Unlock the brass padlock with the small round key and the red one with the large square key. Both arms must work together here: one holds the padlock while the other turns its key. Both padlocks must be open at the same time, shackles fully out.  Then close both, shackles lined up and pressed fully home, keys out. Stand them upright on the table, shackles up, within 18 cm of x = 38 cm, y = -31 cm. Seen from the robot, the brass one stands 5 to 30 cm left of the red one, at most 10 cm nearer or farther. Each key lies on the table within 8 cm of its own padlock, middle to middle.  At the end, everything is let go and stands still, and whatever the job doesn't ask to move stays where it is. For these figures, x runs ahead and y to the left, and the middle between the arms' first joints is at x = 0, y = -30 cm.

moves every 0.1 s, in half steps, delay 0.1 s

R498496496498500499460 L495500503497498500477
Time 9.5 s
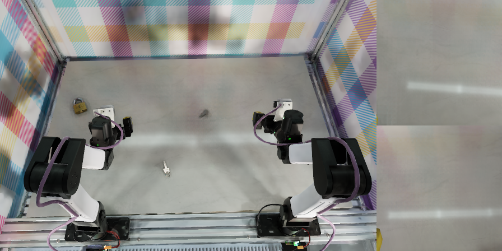C559 R579718391494546589600506504093 L429722385493547588599496510093

R497490495496498499460 L489502507494498498477
R493478484491496498468 L476502516485496496487
R489458478490494497488 L463496529480492493500
R483436473488492495494 L447488542472488493500
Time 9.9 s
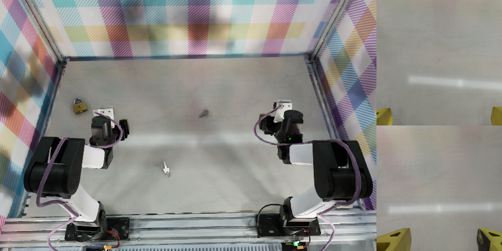C559 R579718388494550586600506503045 L427724385492552585599496512071

R476428467482488493500 L443492541465488489500
R472428459478486492500 L438504534456488487500
R471436447472486490500 L437518526449488486500
R472444440466484490500 L439530517445488485500
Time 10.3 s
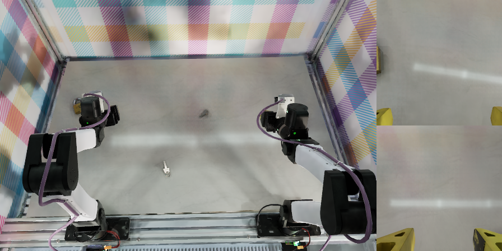C559 R576706384491554584600504508042 L417719395487562577598495520071

R471446434462484489500 L441530511444488482500
R481462445471488491500 L462526499457492485500
R481458442471488491500 L464524496459492487500
R481454435469488490500 L464522499457492485500
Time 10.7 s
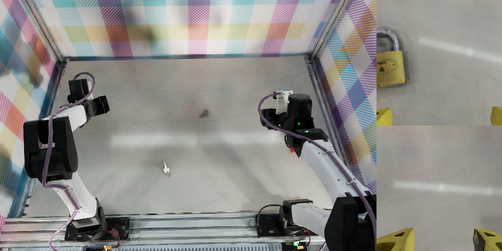C559 R572697378488565575599502514042 L408721400486578562596495528071

R481448445475490492500 L464514506463492488500
R481434442476490491500 L458508507465490489500
R483436433475490490500 L460510498462490489500
R484440438475490490500 L463512501465492489500
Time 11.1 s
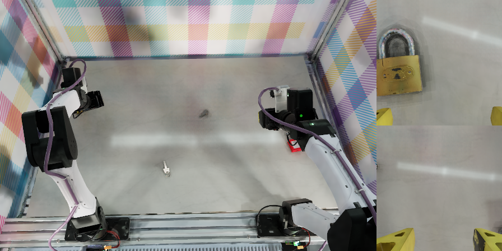C559 R568690371485574566598502520042 L401722404487586549594496533071

R487438434473490488500 L463514498465490489500
R488444430471490488500 L466514490465492489500
R487448432469488487500 L470512493466492487500
R494468445475492490500 L479512485472494490500
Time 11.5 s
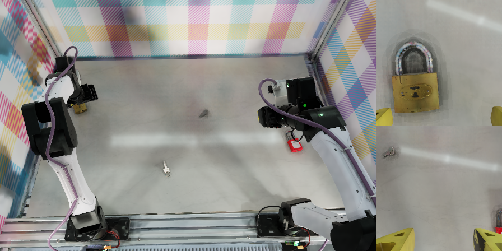C559 R564678364484580557597501526042 L395722408488592537593497537071

R498478449476494491500 L485512480476494491500
R501480452476496491500 L489512478476496491500
R497472456481496492500 L487510487480496493500
R498470462485496493500 L485508490482494493500
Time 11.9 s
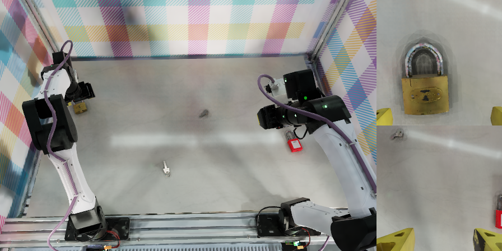C559 R562674359485586548595500530042 L392722408489595529592498539071

R501476464487498494500 L487508484484494494500
R502482470490500494500 L488508483484494494500
R502482473491500495500 L490508484487496494500
R501480474491500495500 L487508487487496494500
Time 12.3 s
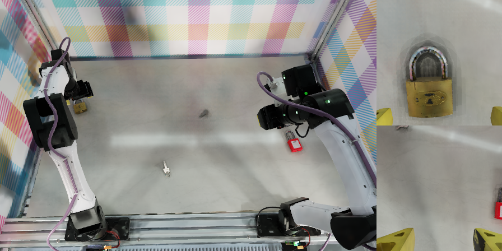C559 R561671355485589543595500532042 L391723409490596525592499540071

R502478476493500496500 L487508487488494495500
R502480478493500496500 L489508488488496495500
R504486480494502498500 L492508485488496495500
R504490485 L493506486490496497500
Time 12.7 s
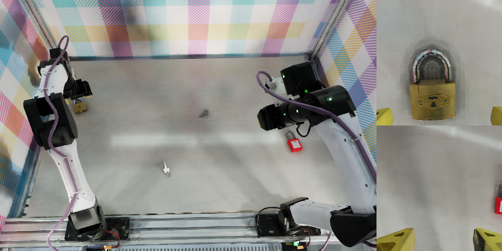C559 R561669354485590541594500534042 L390723409491597523591499541071

R503490487 L494506485491496495500
R503490490 L493506486493496496500
R502490491 L493506486493496496500
R502492494 L495506491494496498500
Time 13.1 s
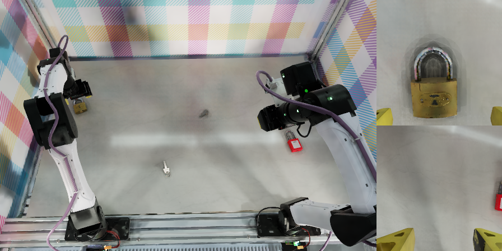C559 R561668353486591540594500533042 L390723409491597522591499541071

R502496494 L498504493
R503498497 L501502496
hold
hold
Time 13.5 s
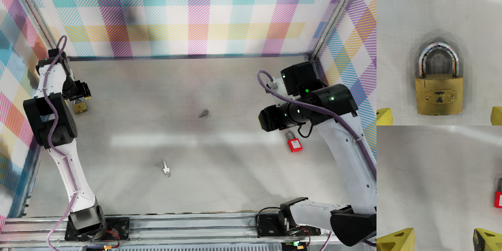C559 R561668352487591539595500533042 L389724407492598519591500542071

hold
hold
R489500507500496500500 L500504503
R481498510 L499510504498500499500
R457500524500488500500 L496524505494500498500
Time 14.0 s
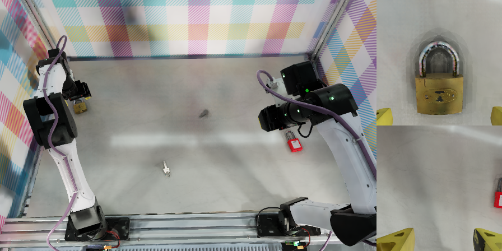C559 R560667352487591539594500533042 L389724407492598519590500543071

R438500534500486500500 L496536505491500495500
R426500542502482501500 L497542500490500494500
R419498547504482501500 L498540496488500493500
R428494546507486504500 L498530496491500495500
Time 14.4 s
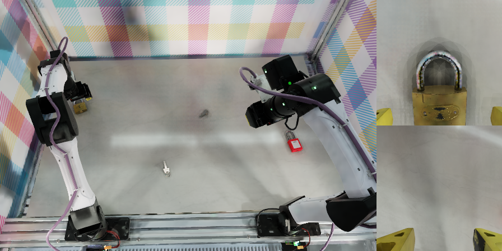C559 R551668356484593534591500542042 L388729409493599515590500543071

R425490549509486505500 L501520496494500495500
R427490551509486505500 L502516494495500496500
R427492551509486505500 L501514496
R447494539507490504500 L501512496
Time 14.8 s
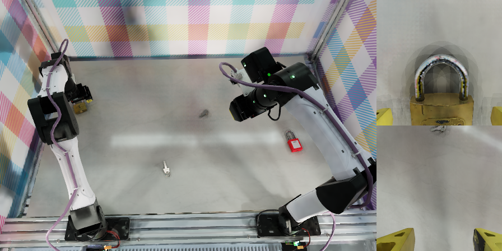C559 R539668361481593533587499550042 L388732409494599513590500543071

R455496533507492504500 L501510496
R460494529507492504500 L501510496
R457494529507490504500 L503512497
R460496529506492505500 L503512497
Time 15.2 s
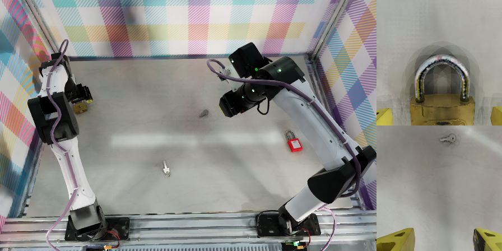C559 R533668364480592533584499554042 L388732409494599512590500543071

R465498526505492504500 L501514496
R471498523505492504500 L501514496
R472498521505492504500 L501514496
R472500518505492504500 L501514496
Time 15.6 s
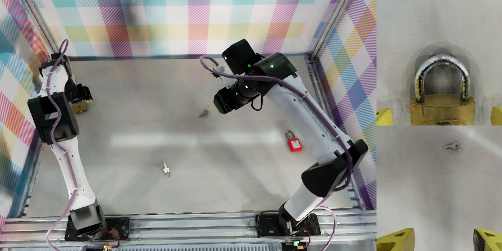C559 R529668367479592533583499555042 L388732409494599512590500543071

R470500517505490504500 L501516496
R472500515505490504500 L502516494
R477498515505492504500 L502516494
R481498513505492504500 L503512497
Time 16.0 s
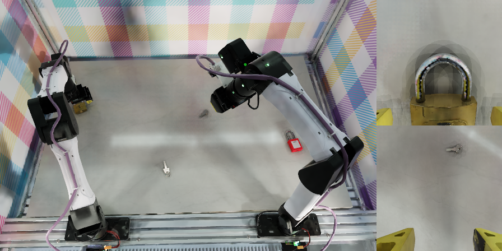C559 R527668368479592532583499556042 L388733408495599512590499543071

R484498513505494504500 L502506501
R485498511505494504500 L500500503
R485500511505494504500
R485500511505494504500
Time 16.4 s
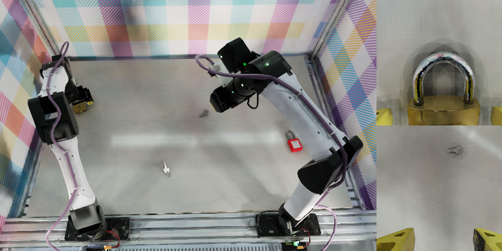C559 R527668368478592533582499557042 L388734408496599511590499543071

R485500511505494504500
R488500508
R492502504
R496502502
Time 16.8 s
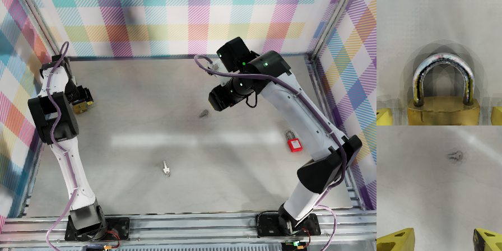C559 R526668370477591534581498558042 L388734408496599511590499543071

hold
R500504497
R501504496
R501504496
R501504496
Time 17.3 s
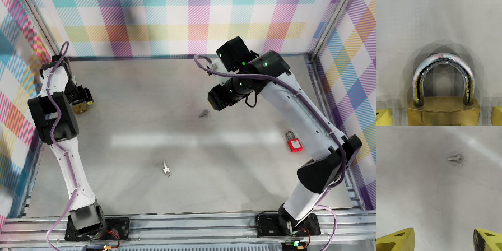C559 R525668370476591535581498559042 L388734408496599511590499543071

R503504497
R503504497
R503504497
R503504497
hold
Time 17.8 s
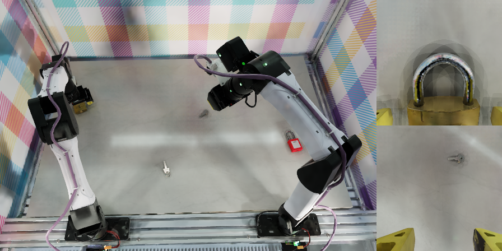C559 R525668370476591534581499559042 L388734408496599511590499543071

hold
hold
hold
R500504503500498500507 L499500502500500500460
R501508506500494500507 L500500503500500500460
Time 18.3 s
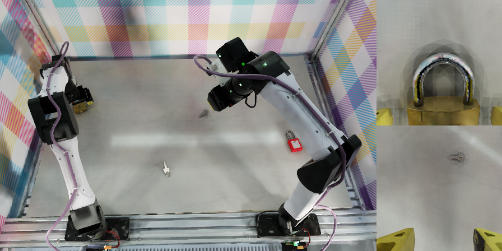C559 R525668370476591534581499559044 L388734408496599511590499543061

R497522516503482500500 L500500503500500500460
R495532525504472501500 L500500503499500502460
R493542536507460501500 L499500504499500502460
R491544545510454503500 L499500504500500500460
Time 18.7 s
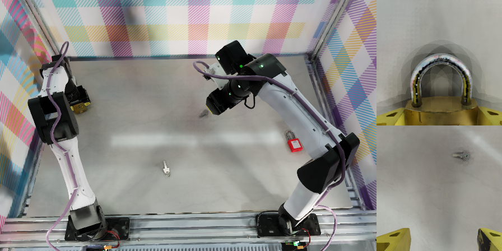C559 R525673370475592530575499566049 L388734408496599511590499543048

R486548548512448505500 L499500504
R482556550512444505500 L499500504
R481560551512442502500 L499494504
R482558550513442503500 L499490504
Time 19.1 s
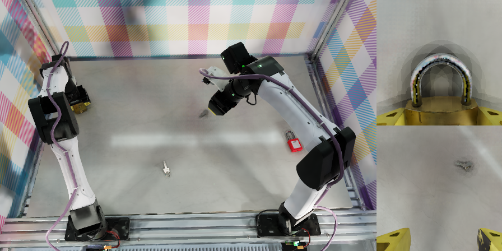C559 R524682376468591526559498581049 L388734408496599511590499543048

R480556549512442505500 L505482497
R483558546512442505500 L510474491502502501490
R483560546512440505500 L530470470
R485560543510440503500 L545464449502504501490
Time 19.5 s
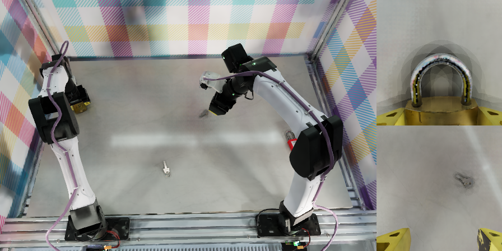C559 R523691383461590520536495593049 L388734408496599511590499543048

R486552538509446505500 L563466430
R488542537509450505500 L569466433
R485524537512456507500 L567464441506502502490
R485516537514458509500 L563464443509502502490
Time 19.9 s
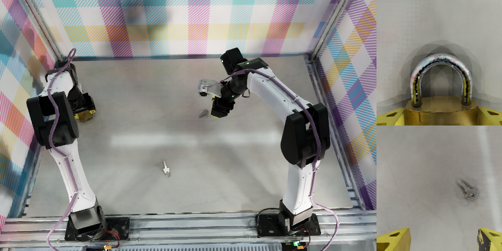C559 R522703387458590510511494599049 L397734397497600507591500541048

R486518535511460509500 L562464445512500502490
R489522535509462508500 L561464442513500503490
R493516528505472507500 L545462462513498503490
R495520522503470505500 L542464465513498503490
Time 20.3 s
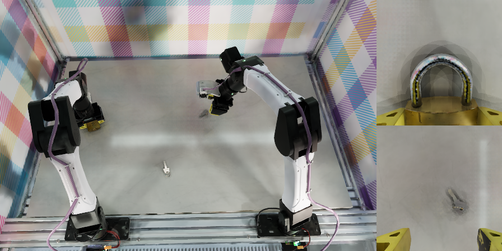C559 R520708392455589507494489599049 L407734386498600505592500538048

R495524522503466505500 L545468459513498503490
R496528523502466504500 L547468453513498503490
R499544523499460502500 L546472455513500503490
R502550520497456500500 L538480464513498503490
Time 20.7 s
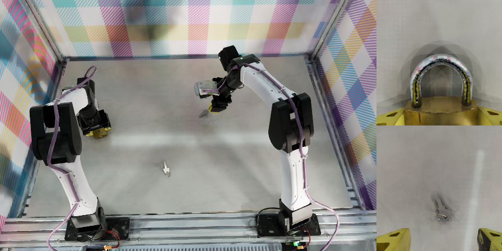C559 R518712398453588505479483596049 L415734378498600506593500536048

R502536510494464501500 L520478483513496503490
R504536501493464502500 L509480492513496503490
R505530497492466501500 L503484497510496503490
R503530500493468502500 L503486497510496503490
